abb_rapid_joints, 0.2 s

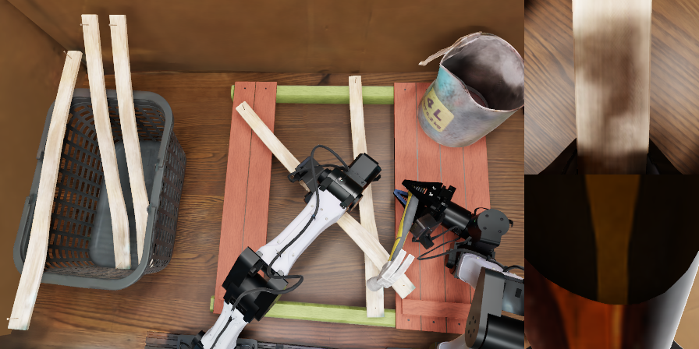R joints -14 108 34 72 -72 -63, 381 -179 170, 53 85 0, 43 -26 86, 36. L joints -39 131 113 -71 -19 -82, 383 3 84, 23 24 -94, 68 -74 -2, 34. Camera 156 7 1128, 26 13 -96, 4 -99 -13
T_ROB_R: MoveAbsJ [-14.3,108.4,34.2,72.4,-72.1,-62.8], vmax, fine, tool0;
T_ROB_R: g_MoveTo 36.0;
T_ROB_L: MoveAbsJ [-39.3,131.2,113.3,-71.0,-19.1,-82.2], vmax, fine, tool0;
T_ROB_L: g_MoveTo 34.5;

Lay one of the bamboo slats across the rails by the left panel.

T_ROB_R: g_MoveTo 0.0;
T_ROB_L: MoveAbsJ [-34.6,119.9,98.7,-61.7,-17.8,-63.9], vmax, fine, tool0;
T_ROB_L: g_MoveTo 0.0;
